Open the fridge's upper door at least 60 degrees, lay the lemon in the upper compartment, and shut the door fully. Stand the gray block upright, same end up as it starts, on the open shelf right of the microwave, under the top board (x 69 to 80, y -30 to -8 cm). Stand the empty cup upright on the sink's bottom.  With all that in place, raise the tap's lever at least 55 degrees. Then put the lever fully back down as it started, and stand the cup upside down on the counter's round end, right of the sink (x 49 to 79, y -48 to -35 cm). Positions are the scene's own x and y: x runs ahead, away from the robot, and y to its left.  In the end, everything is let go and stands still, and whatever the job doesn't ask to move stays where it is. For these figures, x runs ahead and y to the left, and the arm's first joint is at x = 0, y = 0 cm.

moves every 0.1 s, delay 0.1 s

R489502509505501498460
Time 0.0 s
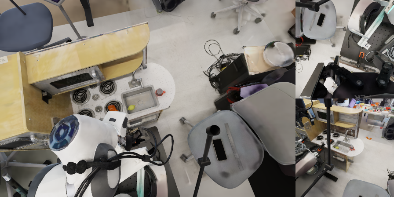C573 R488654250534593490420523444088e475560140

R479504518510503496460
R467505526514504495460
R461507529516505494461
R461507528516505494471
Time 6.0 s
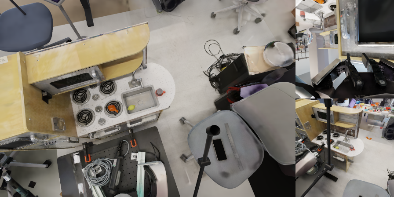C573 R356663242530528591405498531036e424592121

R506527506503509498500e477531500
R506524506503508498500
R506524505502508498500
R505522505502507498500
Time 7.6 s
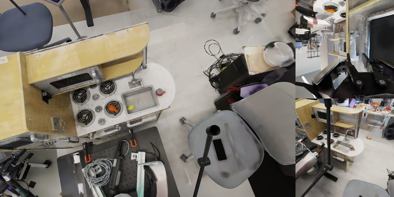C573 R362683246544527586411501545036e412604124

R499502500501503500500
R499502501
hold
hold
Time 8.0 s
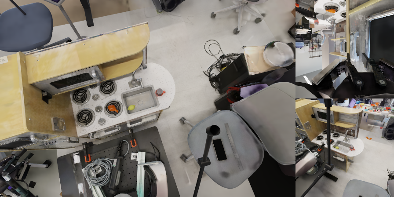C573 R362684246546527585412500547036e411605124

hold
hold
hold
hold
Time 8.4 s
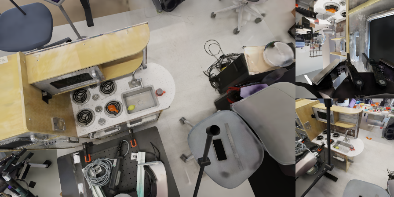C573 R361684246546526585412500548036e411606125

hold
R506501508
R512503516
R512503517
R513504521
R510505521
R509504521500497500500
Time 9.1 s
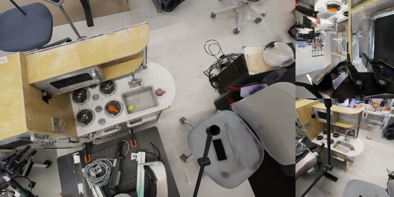C573 R365685250549526583414501550036e410607126

R507503519500496500500
R506502517500496500500
R505501515500496500500
R504500515501496500500
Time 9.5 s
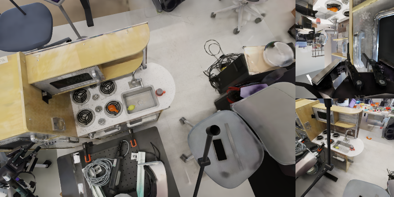C573 R368686254549526583414501551036e408607127

R504500515501496500500
R503500515501496500500
R503499514501496501500
R502498512501496501500
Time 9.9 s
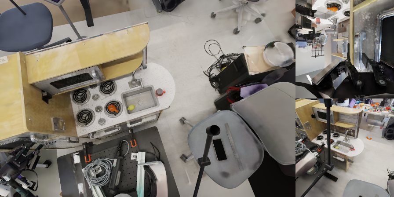C573 R369687256549526583414501551036e408608127

R501498511500496500500
R501497509500496500500
R500497508500496500500
R500497508500496500500
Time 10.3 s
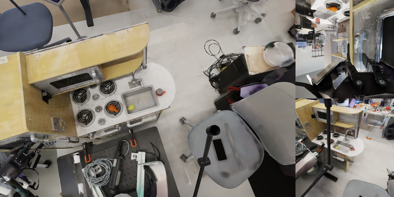C573 R369687257549526583414501551036e407608127

R500497507500496500500
R500497506501497500500
R500498503
hold
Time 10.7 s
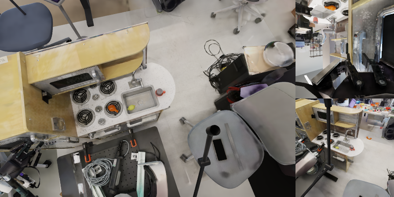C573 R370687259547526584413501548036e407608127

R499499498
R499499498
R500499498
hold
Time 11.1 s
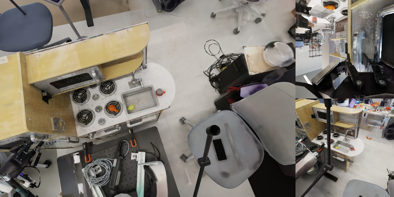C573 R369687259546526585412500548036e408608127

hold
hold
hold
R500500500500500500468
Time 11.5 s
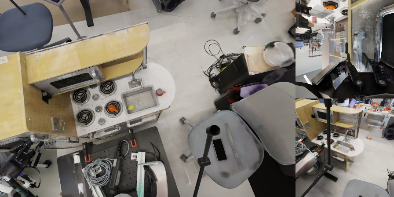C573 R369686259546525585412500548036e408608127

R500500500499500500468
R500500500499500500471
R503500500500501500480
R503500500500501500480
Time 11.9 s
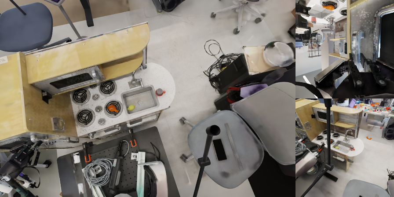C573 R369686259545526585412500547024e408608127

R503500500500501500480
R503500500
R503500500
R503500500
R503500500
R503500500
R503500500
R504500493498503500490
R505500486497504501490
R505500475495507502490
R506500464494509503490
R505500452492512505490
R502500444491513505490
R501500452492512504490
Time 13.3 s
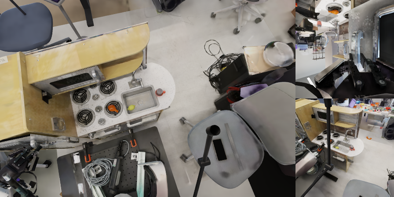C573 R370686253549529582414499551024e410605126

R497499451491512505490
R493499449491512505490
R493499453492511505490e506488502
R488499449492512506490e504490502
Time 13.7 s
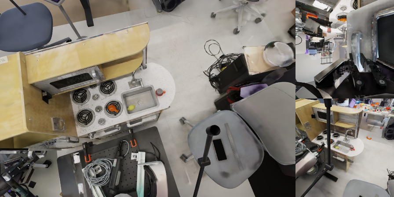C573 R369686240556538573421499561024e412599127

R484499447492512506490
R484499452492511505490
R479499451492511506490
R475499450492512507490
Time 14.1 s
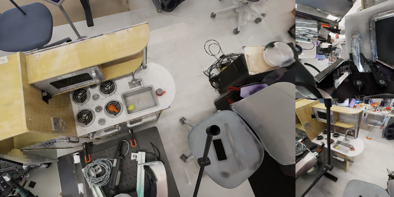C573 R366686230560545566427499568023e413598127

R475499454493511506490
R470499454493512507490
R465499453493513507490
R466499457493512507490e486505514
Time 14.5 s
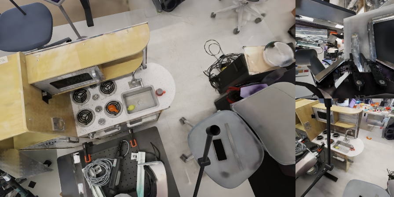C573 R361686218564553556434499575023e412597129

R461499458493512508490e483508516
R457499459493512508490
R459500464495510507490
R459500468496509506490
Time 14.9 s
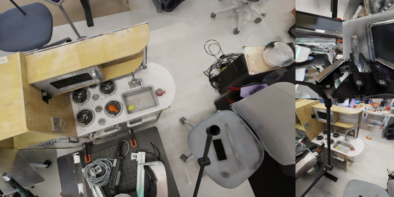C573 R353686209565562544444500583022e408598133

R460500472497507505490
R461500474497506505490
R463500477497504504490
R465500480498503504490
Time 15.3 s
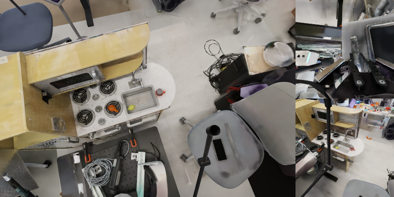C573 R346686203566566536452500588022e404599138

R468500483498502503490
R469500484498500503490
R469500485498499503490
R469500485498499504490
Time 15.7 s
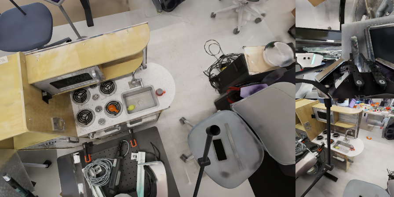C573 R343686201567568532457500590022e402601140

R469500485498499504490
R470500486498498504490
R473500488498498503490
R475501489498497502490
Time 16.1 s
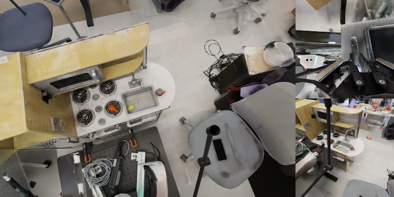C573 R340686200566569530459500591022e400602142

R477501490498497502490
R478501491499496502490
R479501491499496502490
R479501491499496502490
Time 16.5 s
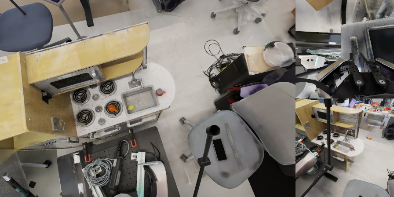C573 R339686199566569529460500592022e400603143

R480501492498496502490
R482501493498496502490
R486501494499497502490
R491501496499497502490
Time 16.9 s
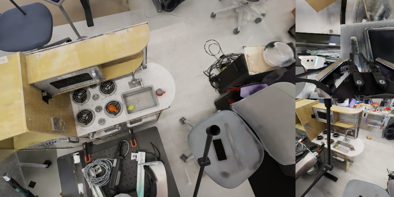C573 R336685198565570530458500591022e399604144

R496501498
hold
hold
hold
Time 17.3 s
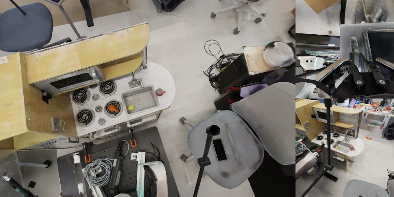C573 R334685197564570530457500590022e398605144

hold
hold
R501501500500500500528
R501501500500500500528
R501501500500500500528
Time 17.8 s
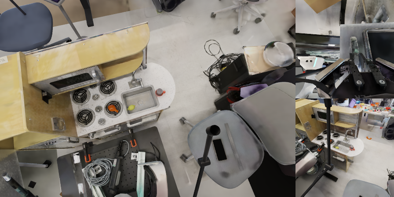C573 R334685197564570531457500590022e398605144

R502500501500501500526
R497486501501501501517
R489472501501501503508
R482452507502499510500
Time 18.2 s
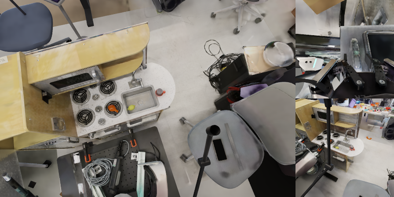C573 R332686196563571531455500589050e399604143

R479435511502497516500
R483427518502497522500
R492425522502496524500
R504430528502496525500e553439481
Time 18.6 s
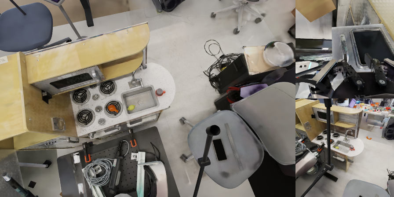C573 R324673199551578536452490587050e401600143

R514437531502497524500e558442480
R527446540502496522500
R536453546502496520500
R543468546500496513500
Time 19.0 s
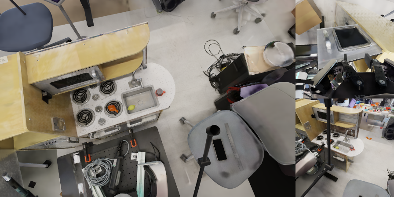C573 R321648210522587544453470583050e416584136

R547482542498496508500
R546492538497496504500
R537499528497497501500
R537502527497496498500
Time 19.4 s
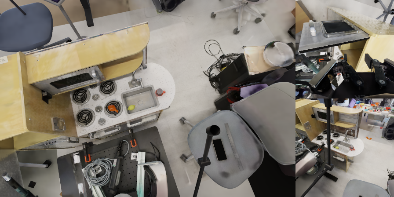C573 R329638222510588546454463581050e428575135

R538503528497495496500
R542502532497495496500
R537503527497496496500
R538506527496496496500e516486508
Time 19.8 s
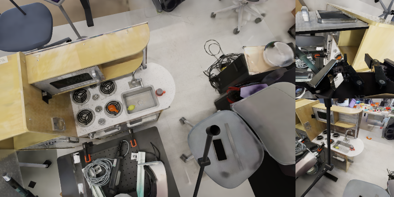C573 R337637230509588546450464579050e433571136

R540508527496495496500e516487508
R544509530496494496500
R539509524496495496500
R540512523496495497500
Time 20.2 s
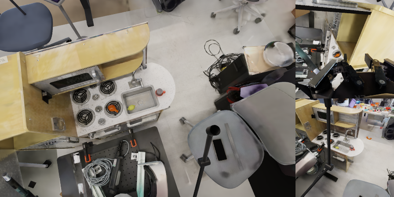C573 R346636239509589545446466577050e436569137

R541513523496494497500
R545514526496494497500
R540514521496495497500
R541516521495494498500
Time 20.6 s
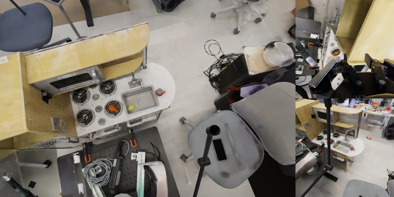C573 R357637247507590543441469574050e440566138

R542518521495494498500
R546519524495493498500
R539519519495494498500
R540520518495494499500
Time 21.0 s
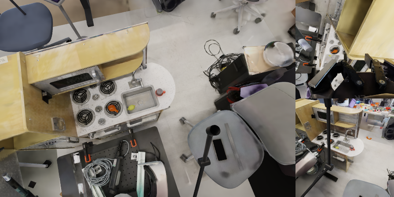C573 R366638254505591542437470572050e444564139

R541521518494493499500
R545523519494492499500
R538522515494494500500
R538523514493494500500
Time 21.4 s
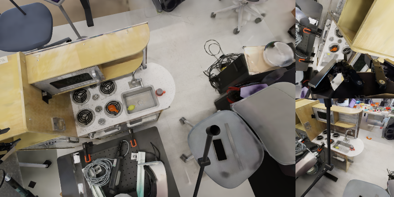C573 R378641262502592539432472568050e448561141

R538524514493493501500
R542525515492492501500
R535524511493494501500
R536526511493494501500
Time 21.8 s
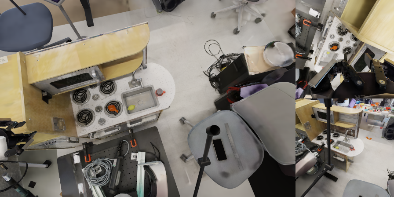C573 R389644268498593536428474564050e451559145

R536527512492493501500
R540529513492493501500
R533526510492494501500
R532529511492495502500
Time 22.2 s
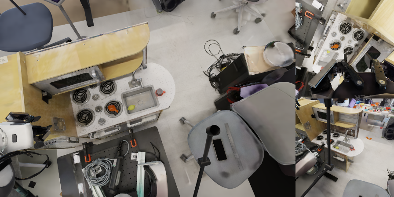C573 R399647273495595532424476561050e453557149

R533531511492495501500
R536534514492494501500
R531531511492496501500
R532532512492496501500
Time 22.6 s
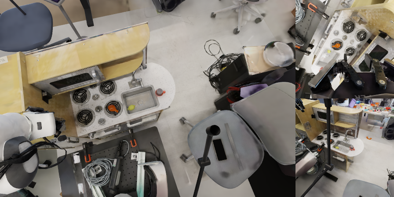C573 R408652279492596527422477558050e455555155

R533534513492497501500
R536537515492496500500
R530533512493497500500
R530536512492498500500
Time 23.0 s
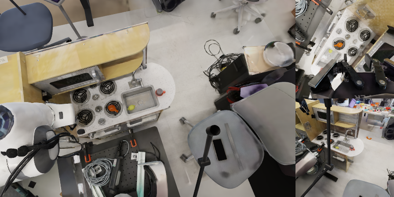C573 R416657283491597523420479557050e456553162

R531537513492498500500
R533539516492498499500
R528534514493498499500
R528536516492498499500
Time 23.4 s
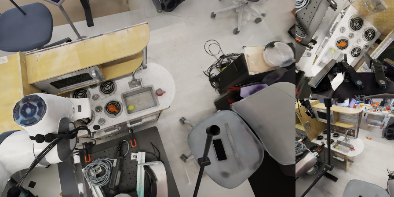C573 R426666288489598519420481557050e458551172

R528538516492498499500
R530541518492499499500
R525536515493499499500
R525539515492499499500
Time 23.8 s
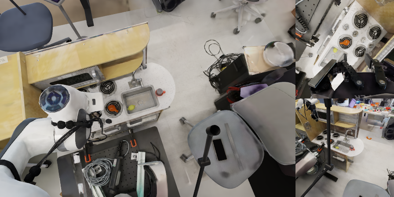C573 R434673294489598515420483557050e460551183

R525541516492500498500
R528544517492500498500
R523540514493501499500
R522542514492502499500
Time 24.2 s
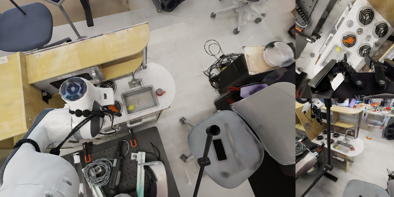C573 R441682299490599510420486558050e463553195

R522544514492502499500
R524547516492503499500
R520541513493503499500
R520544513493504499500
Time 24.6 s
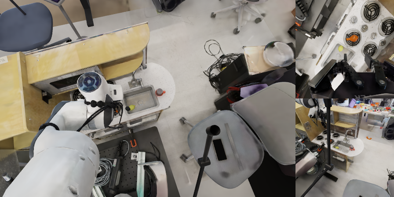C573 R447689303491599507420489559050e467555205

R520546513493504499500
R522549514493505498500
R519543511493504499500
R519545511493504499500
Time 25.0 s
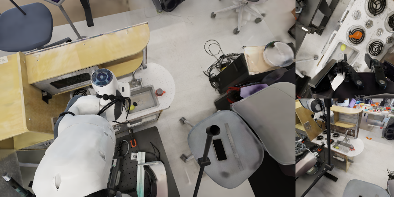C573 R453700309491600503423491563050e471561217

R519547512493504499500e508529541
R521550513493504498500e507532542
R517545509494503498500
R515547509493502498500
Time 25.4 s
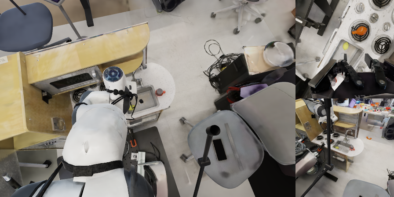C573 R459709313491600500425493566050e474566225

R515549509493502498500
R517553510493503498500
R515547507493502498500
R514550506493502498500
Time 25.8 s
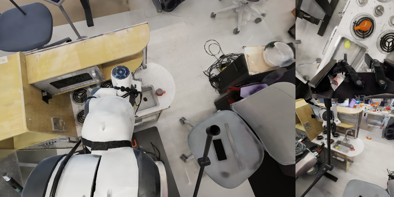C573 R464720318490599497427495568050e476575235

R513552505493502498500
R514555505493502497500
R511546502494501497500
R509545500494501497500
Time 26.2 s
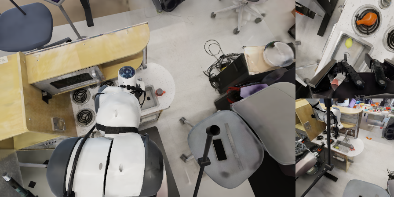C573 R468731322490599494429497570050e478584242

R506542499495501498500
R506540498495501498500
R505538497495501497500
R504535496496500497500
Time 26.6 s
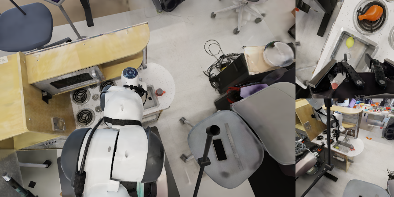C573 R469740323490599492430498571050e479591247

R503531494496500497500
R502527493496500497500
R502525493496500497500
R502523492497500497500
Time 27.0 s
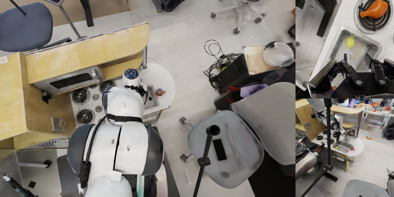C573 R470745324490599491430499571050e479595249

R502523492497500497500
R502523491497500497500
R502521491497500497500
R502518491497500497500
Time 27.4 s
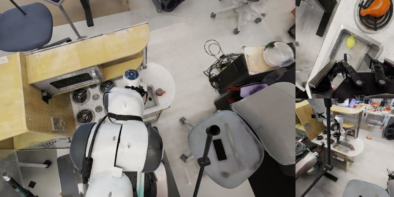C573 R470748325490599491429499571050e479598250

R502515490497500497500
R502513490496500497500
R502513490496500497500
R501511491497501498500
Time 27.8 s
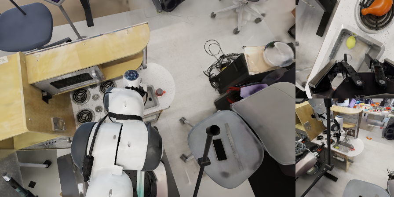C573 R470750324491599491429500571050e479599251

R501508493497501499500
R501503496
R501500498
R501498499
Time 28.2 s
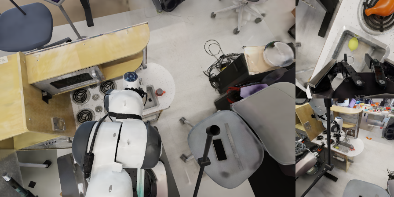C573 R470753323492599489430502571050e479601252

R500497498
R500498498
R500498498
R499498499
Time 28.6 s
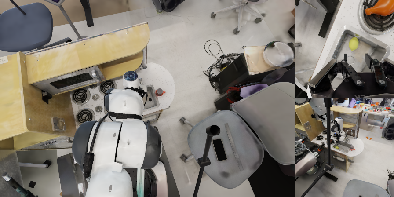C573 R470753323492599488430503571050e479601252

R499498499
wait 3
R498512499
R497525499
R495540498
R494551500
